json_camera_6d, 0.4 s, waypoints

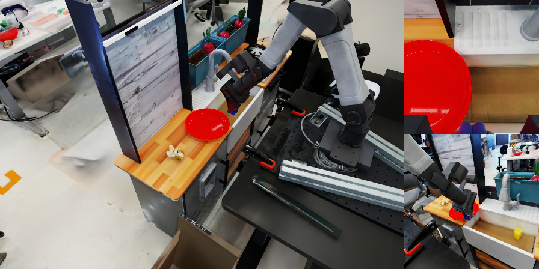R 124 -107 1061, -48 35 81, 55 -60 58, 32. Camera 880, 0 -68 -74
{"arm": {"position": [0.124, -0.107, 1.061], "rotation": [-0.688, -0.719, -0.099, 0.546, -0.603, 0.582], "gripper": 0.032}}

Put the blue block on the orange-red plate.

{"arm": {"position": [0.035, -0.068, 1.008], "rotation": [-0.759, -0.651, 0.017, 0.541, -0.617, 0.571], "gripper": 0.021}}
